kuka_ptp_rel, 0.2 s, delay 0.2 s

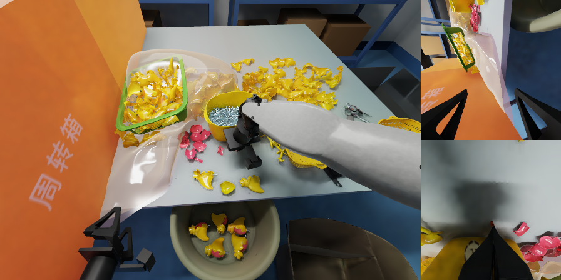R joints -67 -31 88 75 56 50 50, 681 -76 19, 18 6 -98, -27 96 1, 0. L joints -31 -8 9 -125 -92 -11 25, 439 248 44, 92 -1 -38, -38 0 -92, 89. Camera 362 26 520, 57 -2 -82, -2 -100 1

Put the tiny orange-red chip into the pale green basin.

R: PTP_REL {A1 -0.14, A2 -0.31, A3 -0.04, A4 0.31, A5 -0.45, A6 0.63, A7 0.17}
R: GRIP(13.9)
